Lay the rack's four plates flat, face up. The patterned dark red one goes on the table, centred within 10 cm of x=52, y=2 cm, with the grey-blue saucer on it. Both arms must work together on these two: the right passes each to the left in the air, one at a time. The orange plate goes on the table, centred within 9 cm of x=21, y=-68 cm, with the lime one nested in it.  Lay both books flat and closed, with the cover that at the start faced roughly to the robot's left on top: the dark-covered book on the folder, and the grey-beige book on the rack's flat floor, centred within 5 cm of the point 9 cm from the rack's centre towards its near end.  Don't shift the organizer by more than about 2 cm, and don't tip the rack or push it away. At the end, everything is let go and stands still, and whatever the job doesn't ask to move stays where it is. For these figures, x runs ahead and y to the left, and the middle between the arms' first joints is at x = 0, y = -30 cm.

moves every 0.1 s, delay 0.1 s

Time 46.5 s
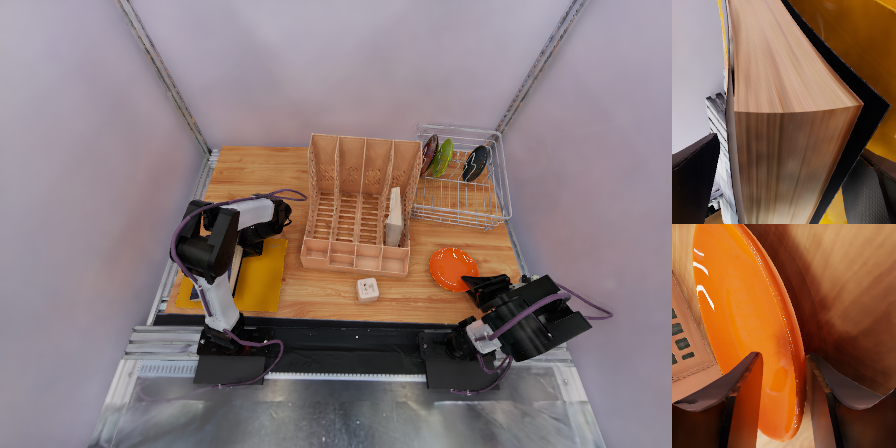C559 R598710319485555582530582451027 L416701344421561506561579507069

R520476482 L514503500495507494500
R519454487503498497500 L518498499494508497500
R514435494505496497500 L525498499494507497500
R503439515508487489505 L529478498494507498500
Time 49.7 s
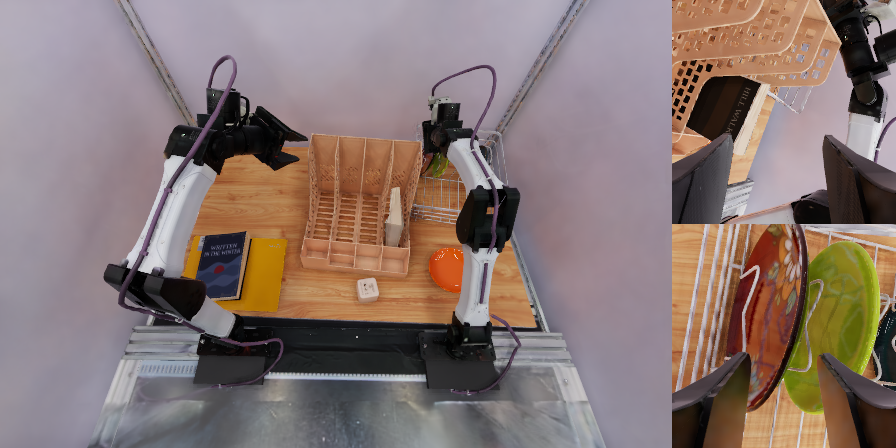C559 R586673430515561578598478498040 L477618375554556563547418532047

R495462520516500504500 L502484492510505503500
R495464518514500504500 L501485493510505503500
R496471514512500504500 L501489494508505503500
R496481508508500504500 L501495497505504503500
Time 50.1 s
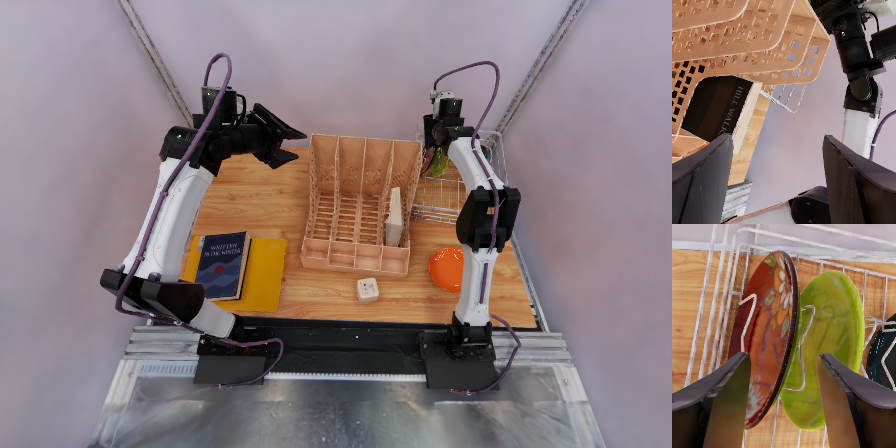C559 R586665434515552584598480496040 L477614373555552565548416526047

R496493503503499503500 L501500500502503502500
R497499499 L501502501
R498501498 L501502502
R499501498 L501502502
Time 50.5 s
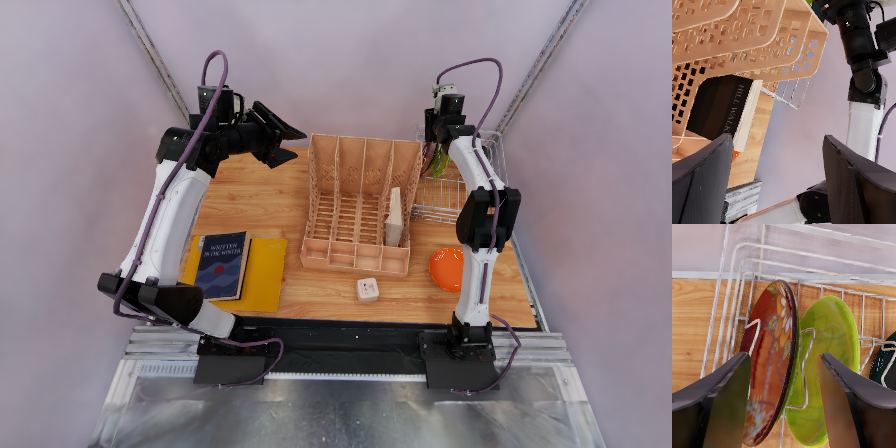C559 R585663436513549586598482495040 L477613372556551565550416522047

R500501497 L500502502
R500500497 L500502502
R501500497 L500502502
R501500497 L501502502
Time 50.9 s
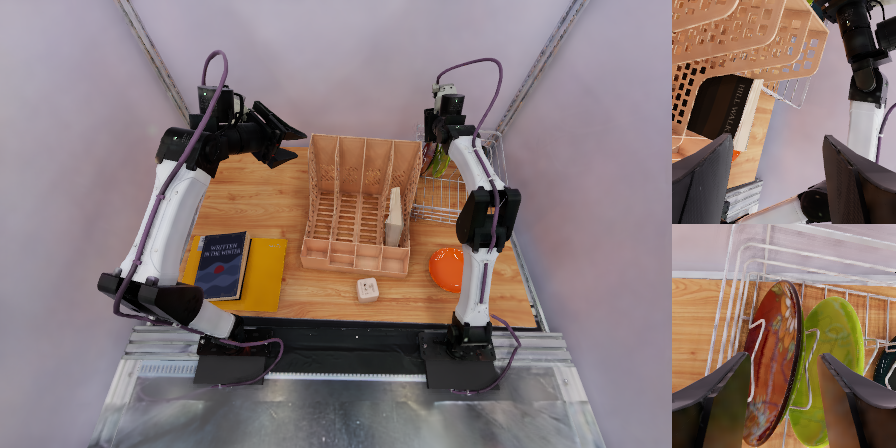C559 R585663436512549586598483496040 L477613372556551565550416522047

R501501497 L501501502
R501500498
R501499498
R501499499
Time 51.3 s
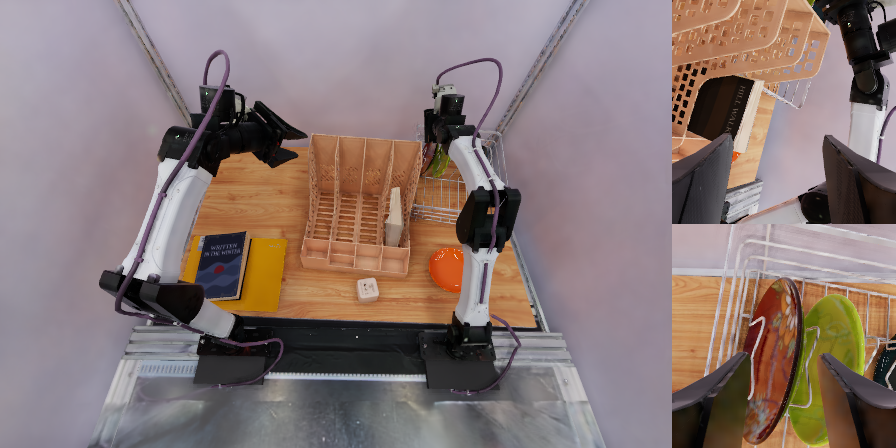C559 R585664435512550586598483496040 L477614373556551565550417522047

R501498499
R501498500
R501497500
R501497500
R504509504501505498500
R508521508502510495500
R512532514502514494500
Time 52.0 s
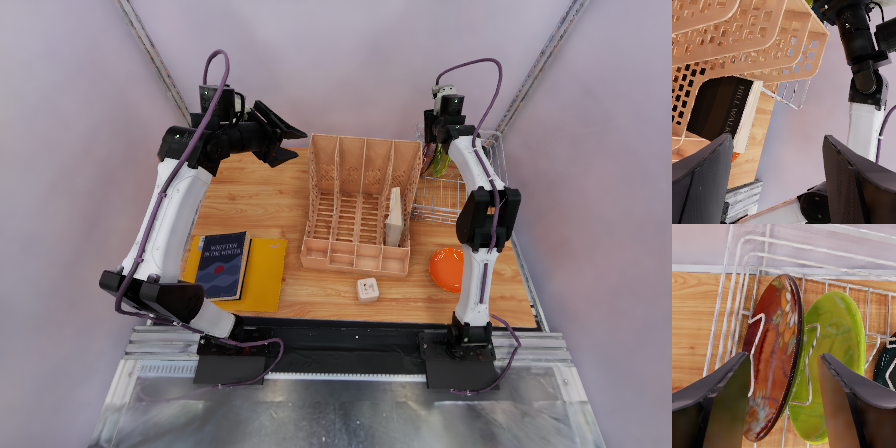C559 R585664435514550586598482494040 L477613373556551565550416522047

R514545518501515493500
R510549518500512495500
R508549516499509496500
R505537514500506498495
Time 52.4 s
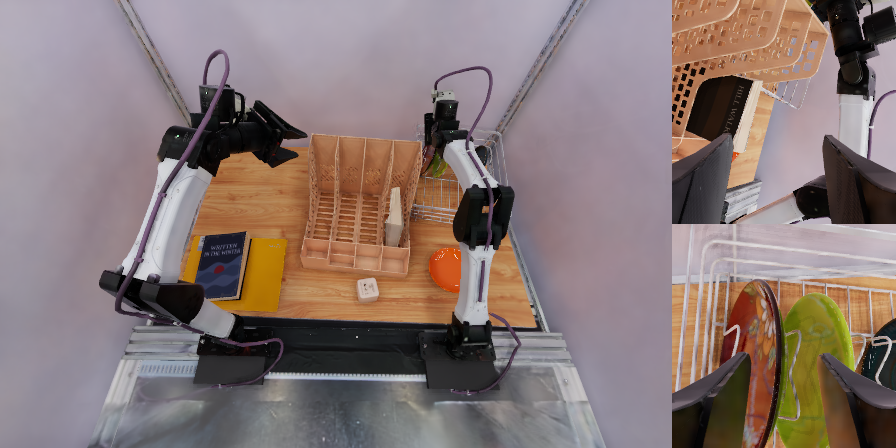C559 R589673438526549583596476484040 L477614373556551565550416523047

R504525513502504498495
R502519511502503499500
R501519509501503499500
R501520507
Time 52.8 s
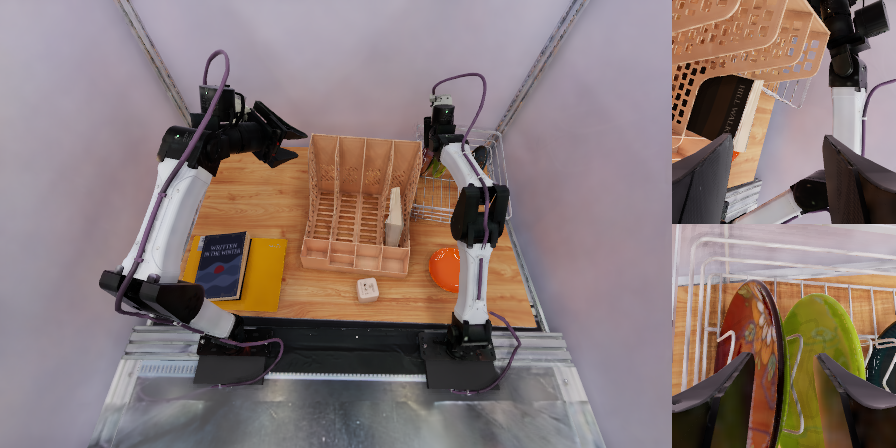C559 R590674440527547584595476483036 L477614373556552565550417523047

R501520506
R501520506
R501520506
R500519505499502500464
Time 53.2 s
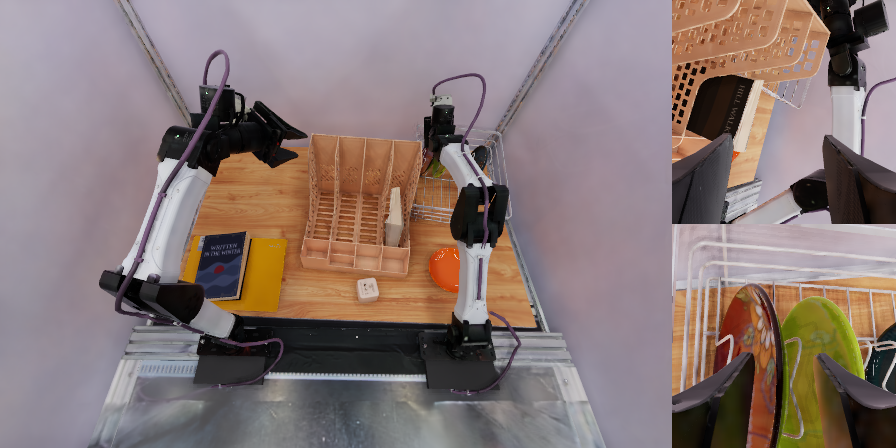C559 R590676440529547584595475481036 L477614373556552565550417523047

R499512503499501500464
R498500502501501500477
R495497502501499501491
R495497502501499501491
